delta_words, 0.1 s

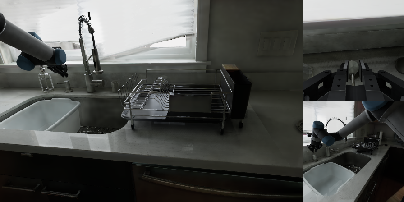R -567 298 1163, 16 82 54, 96 -1 -28, 18. Camera 660, -2 40 92, 100 6 0

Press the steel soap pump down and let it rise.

R down 11 away 15 open 1
